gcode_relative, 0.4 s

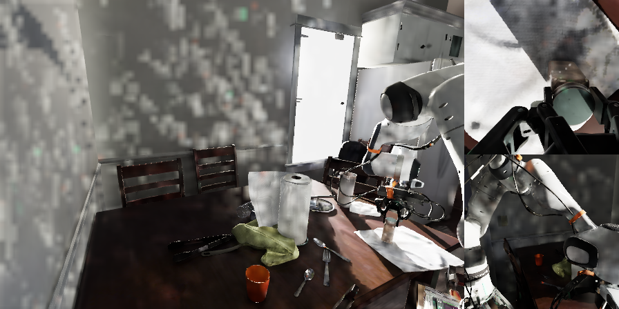R 187 -555 97, 0 0 -100, 100 -4 0, 44. Camera 200 573 604, 59 -77 -23, -79 -61 1

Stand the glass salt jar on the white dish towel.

G91 G1 X0.5 Y0.4 Z0.3 A0.0 B0.0 C0.0 S10.3
